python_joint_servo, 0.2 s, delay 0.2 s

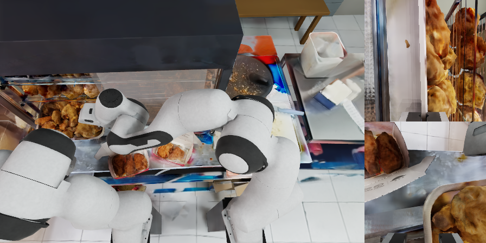R joints 23 21 38 -113 -16 151 -62, 339 334 277, 14 36 -92, 3 93 37, 25. L joints 3 0 69 -164 -104 94 120, 291 515 220, 100 -7 -1, 1 0 100, 4. Camera -82 33 1100, 46 -2 -89, -4 -100 1
right.servo_j([0.407, 0.363, 0.663, -1.964, -0.281, 2.631, -1.088])
right.gripper.move(0.025)
left.servo_j([0.047, 0.003, 1.204, -2.868, -1.813, 1.639, 2.090])
left.gripper.move(0.004)

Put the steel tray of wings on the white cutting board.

right.servo_j([0.409, 0.366, 0.662, -1.958, -0.282, 2.629, -1.088])
right.gripper.move(0.027)
left.gripper.move(0.000)
